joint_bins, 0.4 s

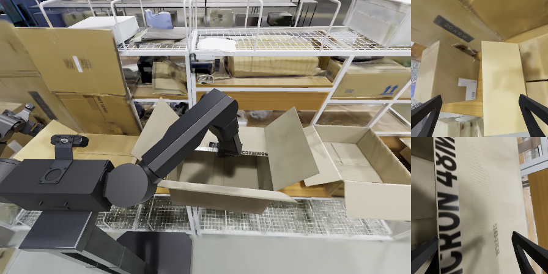R joints 60 134 27 -93 -62 -32 -51, 404 -487 273, 69 42 -59, 70 -15 70, 81. L joints 10 -63 13 119 33 -7 -87, 388 484 436, 68 43 -60, -6 -78 -63, 99. Camera -268 -427 1014, 70 2 -71, 2 -100 -1

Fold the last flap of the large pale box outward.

85 149 148 128 122 164 118 208 128 128 128 128 128 128 128 255
